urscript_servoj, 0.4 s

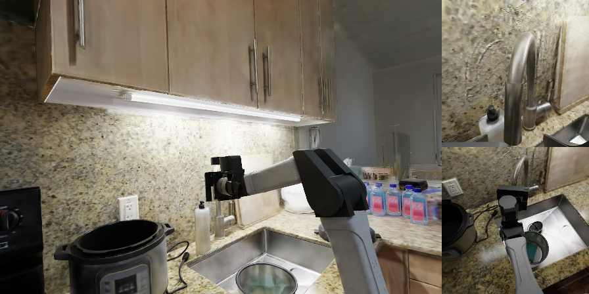R joints -12 104 87 10 17 3, 545 -164 394, 87 -48 -13, -49 -87 -1, 74. Camera -46 402 576, 71 -71 1, -71 -71 -4
servoj([-0.2104, 1.8231, 1.5185, 0.1697, 0.2941, 0.0492])
rq_move(1)

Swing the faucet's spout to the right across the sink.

servoj([-0.2322, 1.9056, 1.5990, 0.3155, 0.2919, -0.0054])
rq_move(0)
